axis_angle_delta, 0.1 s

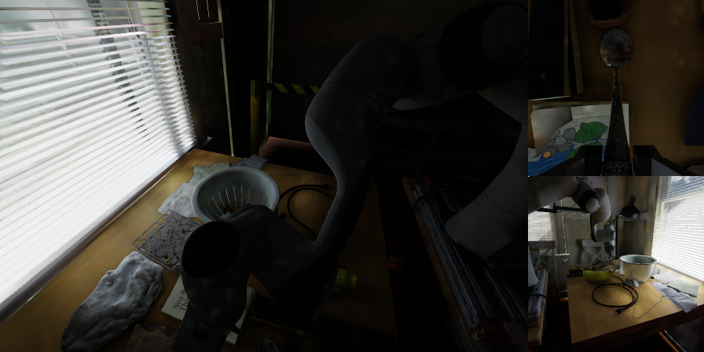R 595 361 98, 6 -1 -100, 10 99 0, 22. Camera 484 485 607, 19 -75 -63, -97 -26 1

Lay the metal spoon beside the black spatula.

position: -0.7 -0.2 0.9; rotation: -0.07 -1.00 -0.01 4.4; gripper: 0.0
